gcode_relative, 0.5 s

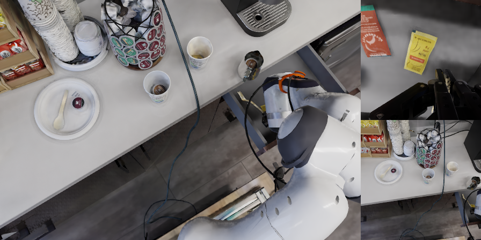R 302 -441 -114, 33 7 -94, -21 98 0, 8. Camera 163 25 1086, 23 -13 -96, -49 -87 0

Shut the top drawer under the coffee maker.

G91 G1 X-3.2 Y-0.6 Z10.9 A0.1 B0.2 C0.3 S18.8
